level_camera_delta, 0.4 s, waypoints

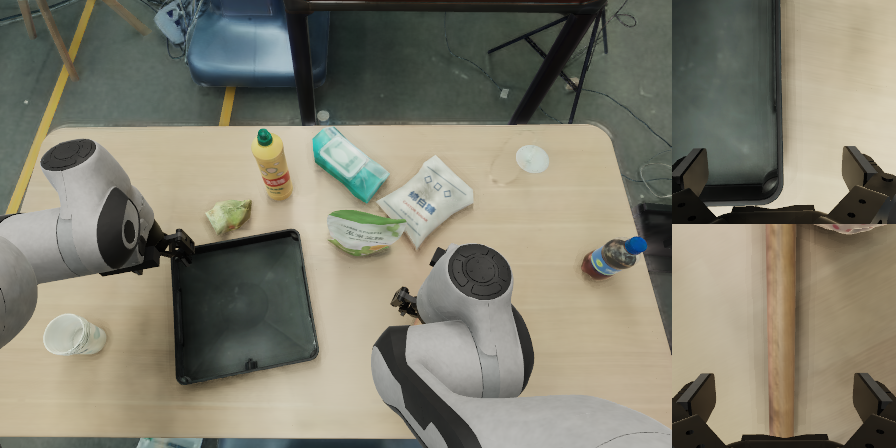R 153 793 132, 0 100 -1, 89 -1 -46, 85. L -349 802 244, 2 99 -17, -98 -1 -18, 85. Camera 893, -2 93 38, 100 2 0

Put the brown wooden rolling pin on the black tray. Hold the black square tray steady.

R500499499500500500500 L499506503500500499500
